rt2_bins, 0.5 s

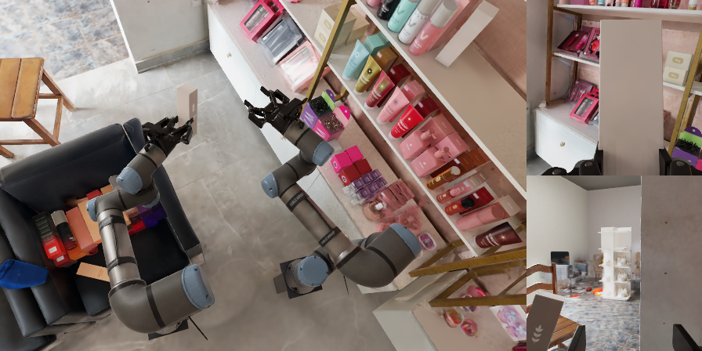R 571 -162 637, 85 53 0, 53 -85 0, 77. L 602 69 515, 73 -67 -15, -65 -74 16, 46. Camera -45 82 1520, 34 -21 -92, -26 -96 12

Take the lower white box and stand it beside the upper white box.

0 128 127 128 129 128 128 33 153 55 162 115 84 103 238
